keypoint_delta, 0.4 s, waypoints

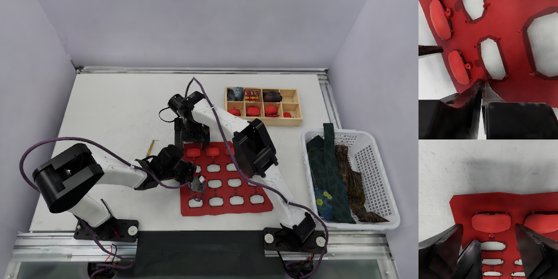R -50 913 503, -2 99 12, 100 2 5, 65. L -70 927 436, 57 71 41, -27 64 -72, 0. Camera 944, 1 86 51, 100 -1 0

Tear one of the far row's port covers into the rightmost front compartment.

R499540502520506482511496484 L491514493486515488487518490
